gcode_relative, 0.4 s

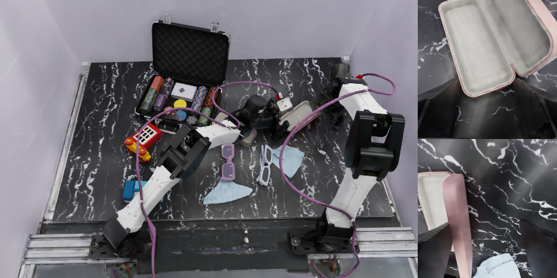R 413 -381 74, 30 -28 -91, -81 -58 -9, 87. L 428 -244 19, 26 -90 -33, -96 -28 0, 70. Camera -180 29 965, 50 1 -86, -2 -100 -2

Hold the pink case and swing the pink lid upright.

T1 G91 G1 X-0.2 Y-0.4 Z0.6 A0.0 B-0.1 C0.0 S86.8
T2 G91 G1 X0.0 Y0.0 Z0.0 A0.0 B0.0 C0.0 S62.9
